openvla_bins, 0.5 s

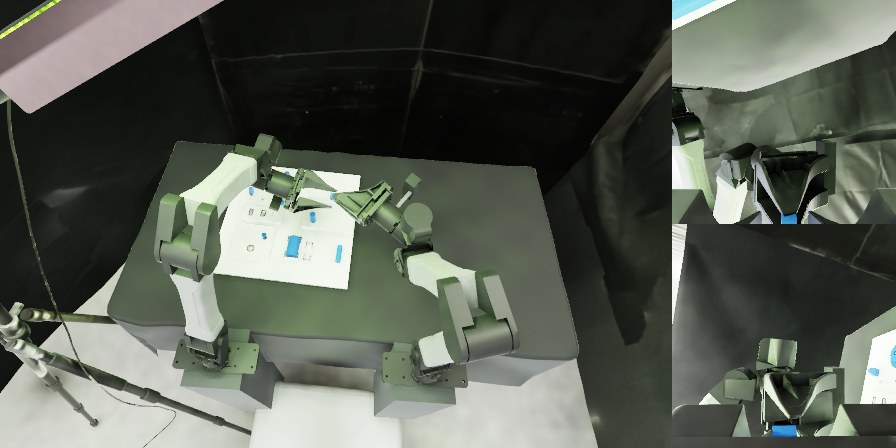R 4 -57 848, -75 -63 22, 9 23 97, 17. L -16 -61 857, 92 34 18, 30 -93 21, 39. Camera 932, 1 -52 -86

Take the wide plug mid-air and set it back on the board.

148 137 137 124 147 114 0 102 128 130 154 119 141 132
